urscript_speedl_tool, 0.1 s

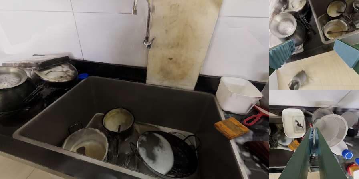R 593 139 441, 10 97 22, 97 -4 -25, 4. L -468 207 283, 0 83 55, 78 34 -52, 86. Base. Camera 760, 1 56 83, 100 -1 0

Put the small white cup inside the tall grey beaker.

speedl(in_tool([0.064, 0.119, 0.042, -0.16, 0.06, 0.08]), a=5) # right
rq_move(255) # right
speedl(in_tool([0.000, 0.000, 0.000, 0.00, 0.00, 0.00]), a=5) # left
rq_move(1) # left
set_base([0.000, 0.000, 0.00])
